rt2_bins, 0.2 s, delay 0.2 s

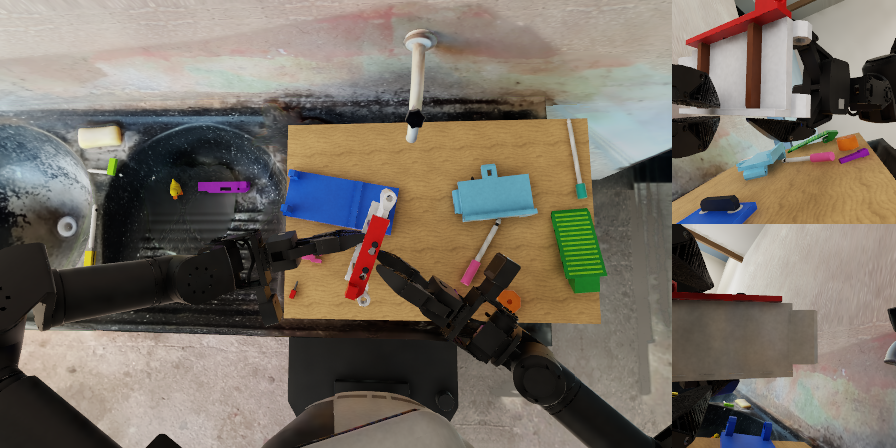R 309 -5 197, 54 82 22, 30 6 -95, 92. L 345 17 166, 18 -98 0, 29 5 -96, 6. Camera 281 -5 890, 12 9 -99, 1 -100 -9

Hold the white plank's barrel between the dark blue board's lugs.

0 129 130 128 128 130 129 0 128 128 128 128 128 128 255
